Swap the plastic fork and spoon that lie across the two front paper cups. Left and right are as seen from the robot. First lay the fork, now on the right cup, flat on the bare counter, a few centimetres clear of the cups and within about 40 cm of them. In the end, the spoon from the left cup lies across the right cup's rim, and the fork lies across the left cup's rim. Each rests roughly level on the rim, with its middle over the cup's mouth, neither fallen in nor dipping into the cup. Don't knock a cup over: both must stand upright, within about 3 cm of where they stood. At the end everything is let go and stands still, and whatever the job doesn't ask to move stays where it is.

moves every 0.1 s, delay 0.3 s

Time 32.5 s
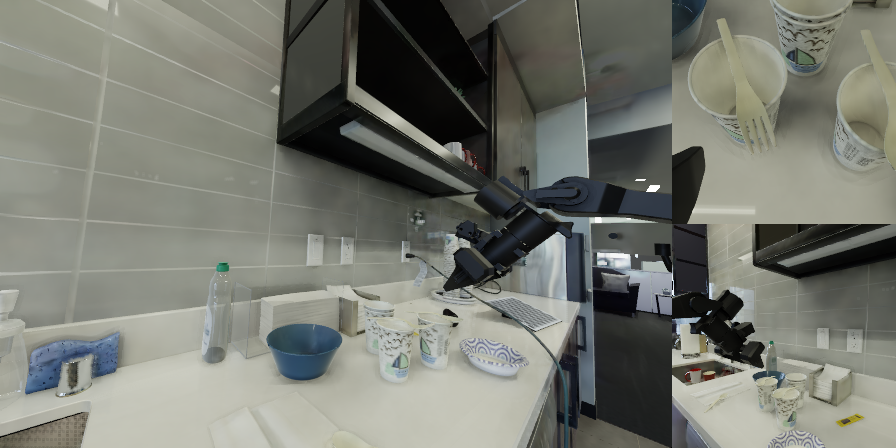C496 R564520379453572551574501567086

hold
hold
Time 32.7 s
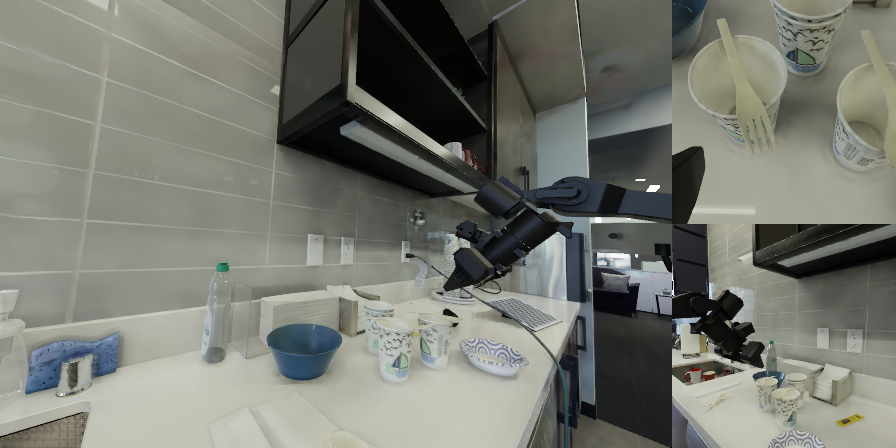C496 R564520379453572551574501567086

hold
hold
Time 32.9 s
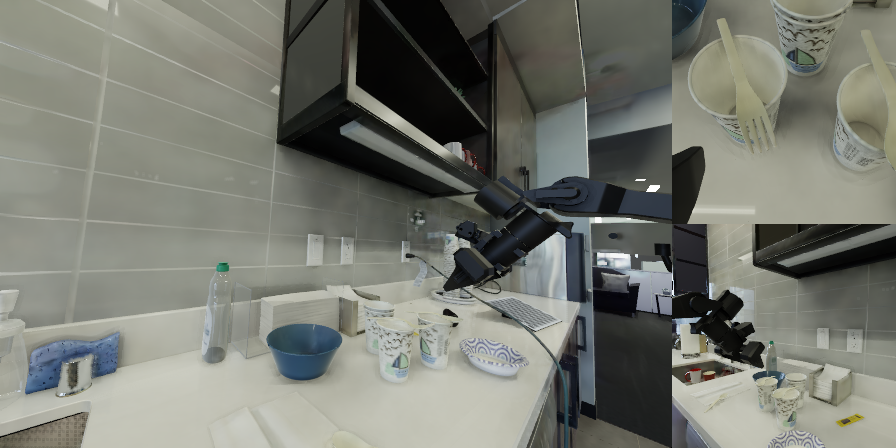C496 R564520379453572551574501567086

hold
hold
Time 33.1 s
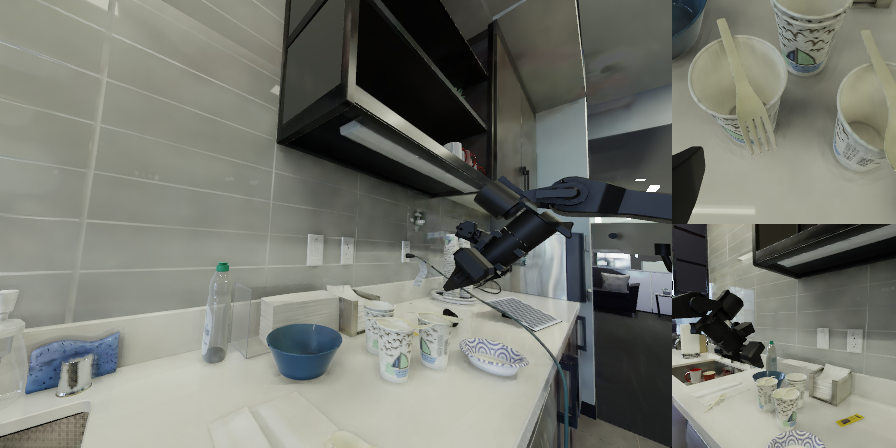C496 R564520379453572551574501567086

hold
